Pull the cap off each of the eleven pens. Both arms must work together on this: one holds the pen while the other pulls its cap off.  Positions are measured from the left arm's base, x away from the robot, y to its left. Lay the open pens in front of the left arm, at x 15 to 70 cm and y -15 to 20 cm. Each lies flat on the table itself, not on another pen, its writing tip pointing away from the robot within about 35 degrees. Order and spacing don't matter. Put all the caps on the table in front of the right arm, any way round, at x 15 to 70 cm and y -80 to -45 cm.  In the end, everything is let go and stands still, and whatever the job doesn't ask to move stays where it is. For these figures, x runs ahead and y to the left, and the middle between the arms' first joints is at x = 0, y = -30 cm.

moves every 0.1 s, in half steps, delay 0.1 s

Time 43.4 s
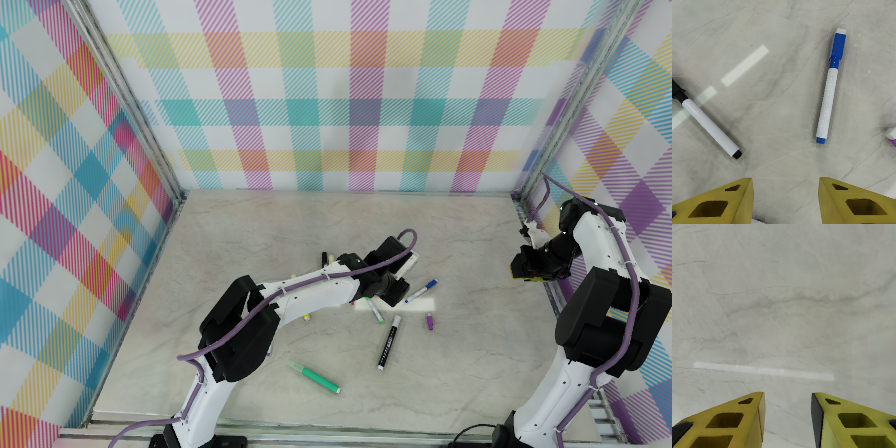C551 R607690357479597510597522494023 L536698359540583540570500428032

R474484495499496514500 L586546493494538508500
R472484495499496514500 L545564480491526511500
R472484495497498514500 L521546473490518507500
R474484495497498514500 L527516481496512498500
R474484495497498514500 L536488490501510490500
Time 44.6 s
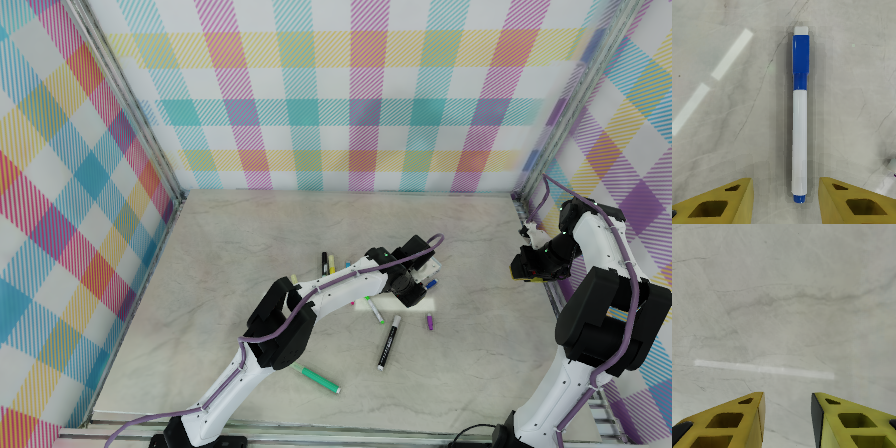C551 R607690357479597509597522495023 L545709359536589529557503418032

R474484497499498512500 L538486494501506488500
R474484497499498512500 L538488492501506488500
R474484497499498512500 L538488492501506488500
R474484497499498512500 L538488492501506488500
R478484497499498512500 L538488494501506488500
R484486499499500510500 L536488494501506488500
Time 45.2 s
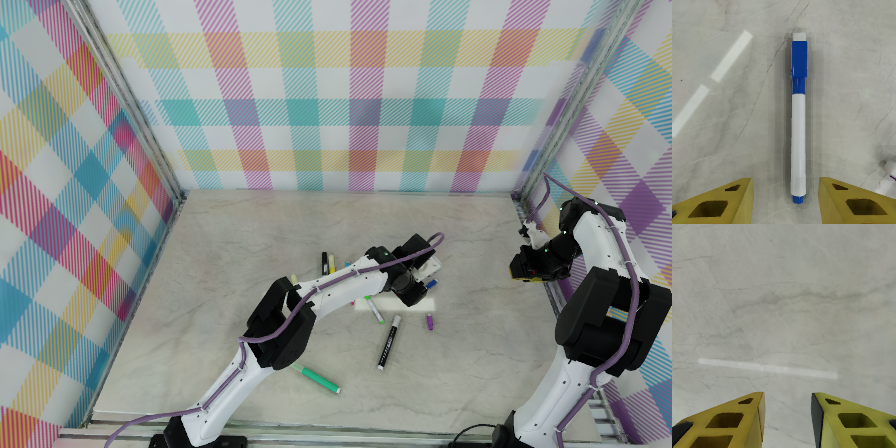C551 R606689357476597509597524495023 L545708360537588529557503418032

R488494497498500506500 L534488494501506488500
R492498496 L532488496503506490500
R494500496 L530488498503504490500
R494500496 L530490498503504490500
R494500498 L530488498503504490500
R494500498 L530490500503504490500
R494500498 L530488500503504490500
R494500498 L530488500503504490500
R494500498 L530488500503504490500
R496500498 L530490500503504490500
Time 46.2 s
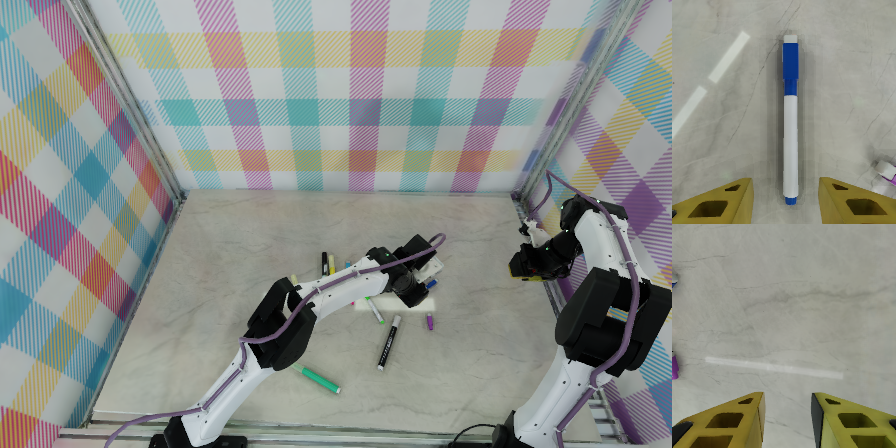C551 R604688357474596509596527495023 L546708359538588528556502417032

R496502500 L530488500503504490500
L528490501503504490500
L526490501503504490500
L524490503503504490500
L524490503503504490500
L524490503504502492500
L522490503504502492500
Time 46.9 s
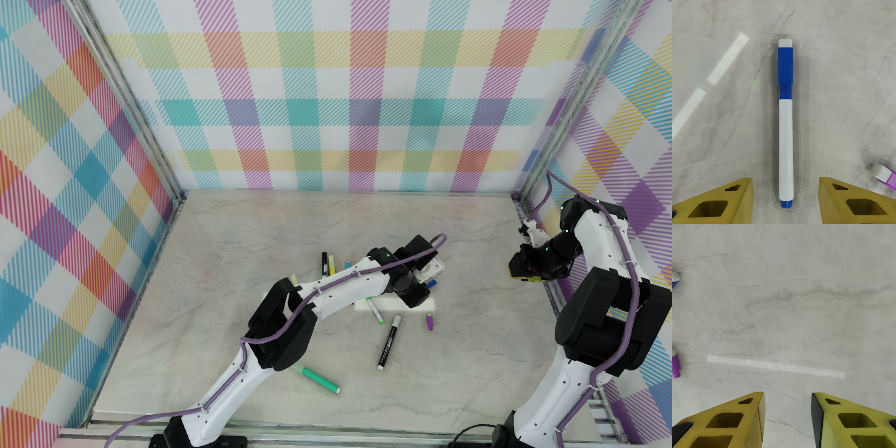C551 R604688356473596509596527494023 L547708358539588528555502417032

L522490503504502492500
L522490503504502492500
L522490503504502492500
L522490503504502492500
L520496499502502494500
L518500495500504494500
L514504491
L512506491500502496500
L508512494498502498500
